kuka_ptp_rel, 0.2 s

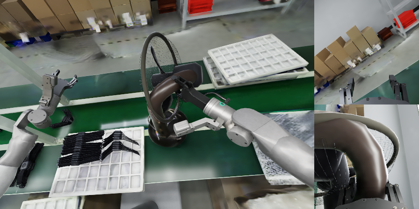R joints 20 101 -51 -115 -15 -17 -35, 438 -257 390, 76 65 -1, -1 2 100, 54. L joints -23 45 28 -95 -20 13 11, 644 267 335, 99 -14 1, -12 -85 -51, 71. Camera 121 -220 761, 54 7 -84, -6 -99 -13

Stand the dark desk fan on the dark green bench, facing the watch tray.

R: PTP_REL {A1 -0.31, A2 4.64, A3 -3.27, A4 0.29, A5 -3.12, A6 -5.20, A7 -6.30}
R: GRIP(13.5)
L: GRIP(72.4)
